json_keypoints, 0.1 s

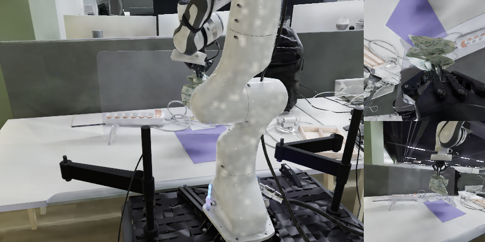R 536 -43 319, 39 -25 -89, 62 78 6, 13. Camera -724 307 683, 89 -19 -40, -21 -98 0
{"arm": {"points": [488.8, -13.2, 425.5, 525.5, -56.2, 318.3, 546.2, -30.1, 320.2]}}

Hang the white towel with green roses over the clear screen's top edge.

{"arm": {"points": [458.2, -10.4, 479.1, 521.4, -45.5, 382.8, 530.1, -27.5, 384.0]}}
